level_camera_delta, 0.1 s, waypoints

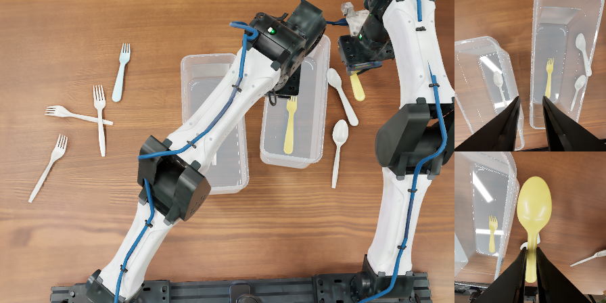R 296 767 428, 1 100 -4, 98 0 18, 13. L 105 734 367, 5 97 23, 99 -3 -11, 34. Camera 899, 3 95 30, 100 -3 0

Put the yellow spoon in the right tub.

R430470470502524500487 L370490540492501505501
